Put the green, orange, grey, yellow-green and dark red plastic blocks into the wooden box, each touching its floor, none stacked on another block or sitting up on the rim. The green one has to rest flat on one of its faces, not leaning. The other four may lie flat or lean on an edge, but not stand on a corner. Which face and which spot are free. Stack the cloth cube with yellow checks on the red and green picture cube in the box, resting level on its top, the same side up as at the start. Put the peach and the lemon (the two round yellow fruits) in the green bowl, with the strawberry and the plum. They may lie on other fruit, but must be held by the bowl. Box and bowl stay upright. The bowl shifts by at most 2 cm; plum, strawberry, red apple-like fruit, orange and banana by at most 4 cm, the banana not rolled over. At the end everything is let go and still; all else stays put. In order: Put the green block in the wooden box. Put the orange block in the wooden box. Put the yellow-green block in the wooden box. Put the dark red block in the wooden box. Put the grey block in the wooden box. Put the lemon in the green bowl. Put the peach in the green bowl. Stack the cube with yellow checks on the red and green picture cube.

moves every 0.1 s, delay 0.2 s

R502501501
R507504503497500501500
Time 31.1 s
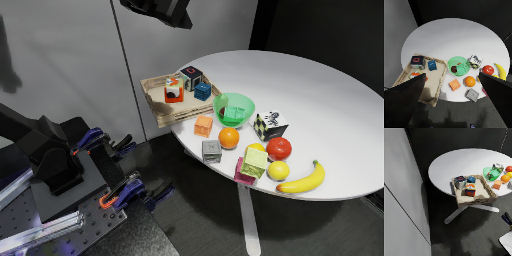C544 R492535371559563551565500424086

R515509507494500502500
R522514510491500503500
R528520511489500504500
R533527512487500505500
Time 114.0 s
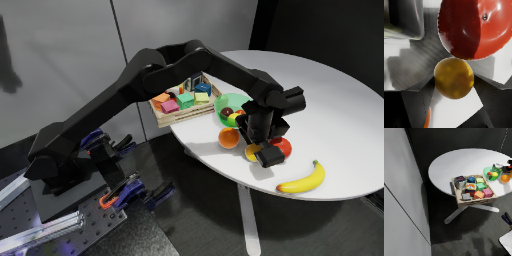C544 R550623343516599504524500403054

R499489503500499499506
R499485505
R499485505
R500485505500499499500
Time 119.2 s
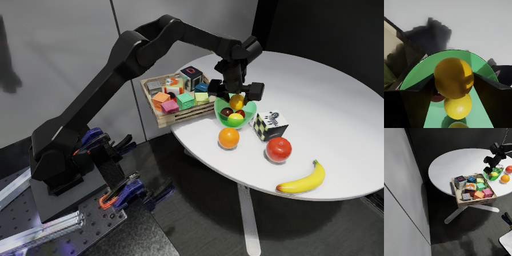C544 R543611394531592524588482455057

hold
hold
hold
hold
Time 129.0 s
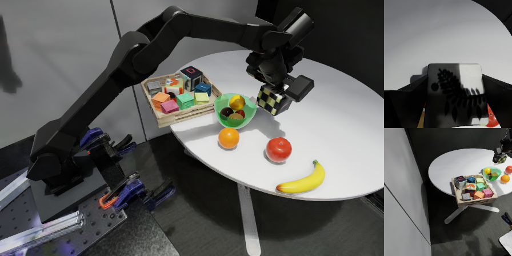C544 R567584381555575537557499418067

R362501594498455501500
R356503574498456501500
R367503549499461501500
R394502527500470500500
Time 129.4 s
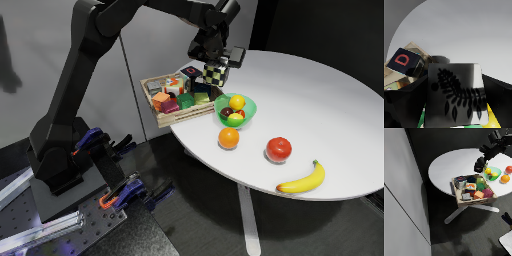C544 R518584421523577559593500463067

R434502512500481500500
R474500504500492500500
R496499500
hold
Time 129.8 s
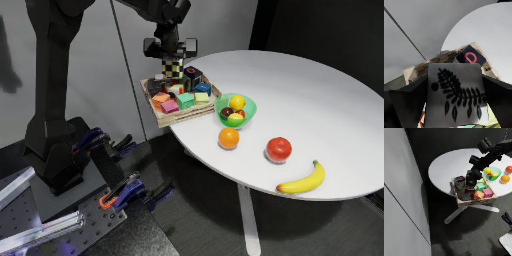C544 R482584432500578563600500499067

hold
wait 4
R500506500
R500512501
R500515501
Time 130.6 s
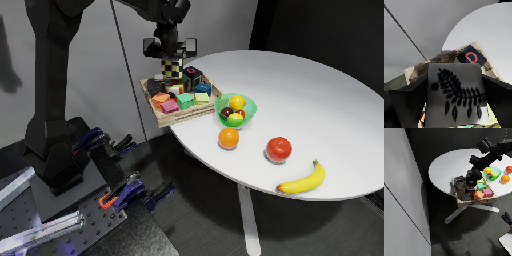C544 R481584431500578563600500500067

R500516500
R500511500
R499506500500500500519
R499501500501500500519
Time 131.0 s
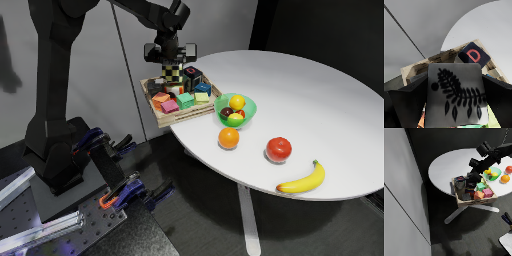C544 R481589431500577563600500500067

R500500500501500500511
hold
hold
hold
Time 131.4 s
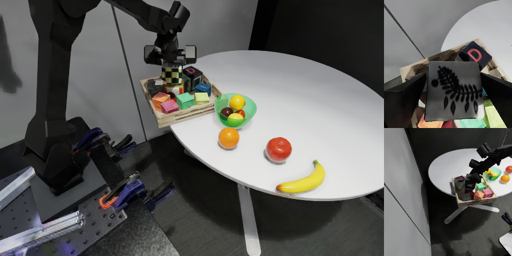C544 R481590431500577564600500500086

hold
R500495498
R500489496
R500485495
R500485495
R501485495
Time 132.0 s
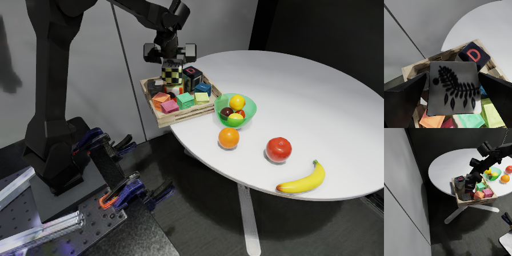C544 R481588430499577564600501500086

R500486494
R500488495
R500488495
R500487495
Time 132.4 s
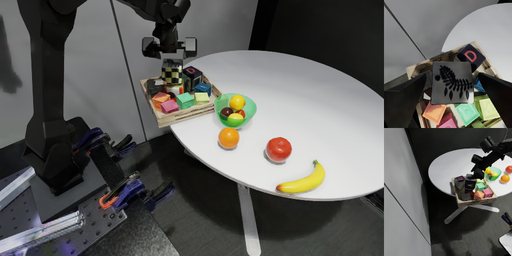C544 R481582428500577564600501500086

R500484495
R501485495
R500486494
R500486494
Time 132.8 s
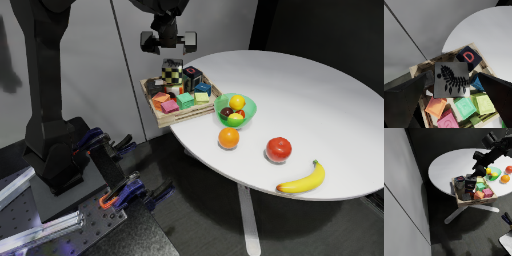C544 R481577427499577564600501500086

R500487495
R500493498
R500497500
hold
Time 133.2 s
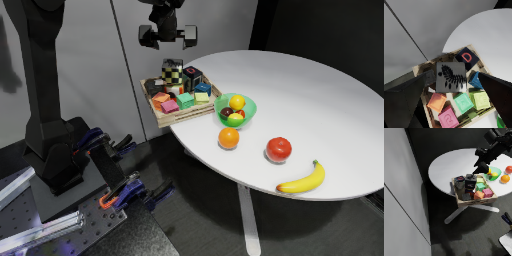C544 R481572425500577564600501500086

hold
hold
hold
hold
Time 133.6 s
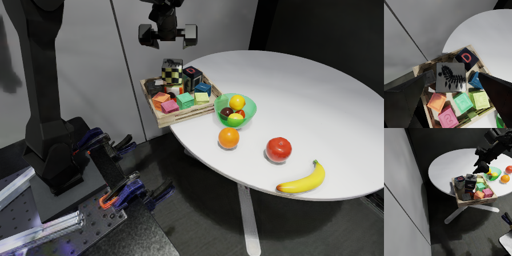C544 R481571425500577564600501500086

hold
hold
hold
hold
